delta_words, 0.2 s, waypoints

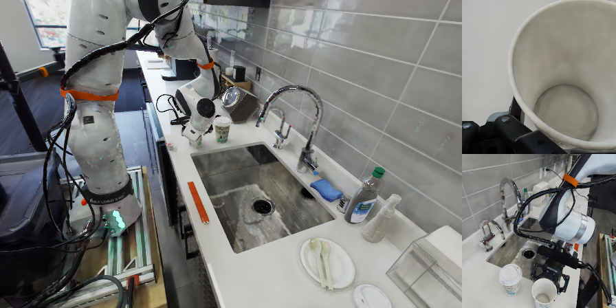R -144 566 983, -23 71 67, 95 0 32, 79. Camera 628, 3 56 83, 100 -6 0

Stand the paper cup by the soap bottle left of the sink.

R left 1 up 2 near 1 tipaway 0 open 9
